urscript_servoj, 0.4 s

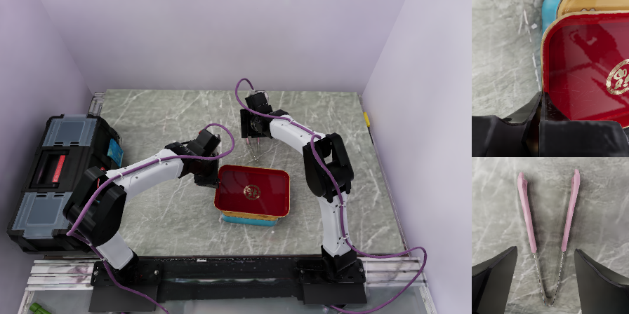R joints 26 125 94 -23 11 17, 487 -90 66, 62 9 -78, 11 -99 -3, 62. L joints -39 96 64 -33 4 -37, 262 45 92, 29 -34 -89, -11 -94 32, 2. Camera -172 13 979, 52 -3 -86, -1 -100 3
servoj([0.4571, 2.1771, 1.6454, -0.3955, 0.1935, 0.2970]) # right
rq_move(79) # right
servoj([-0.6847, 1.6674, 1.1234, -0.5739, 0.0742, -0.6432]) # left
rq_move(248) # left

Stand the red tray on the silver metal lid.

rq_move(83) # right
servoj([-0.6864, 1.6693, 1.1318, -0.5702, 0.0631, -0.6444]) # left
rq_move(255) # left
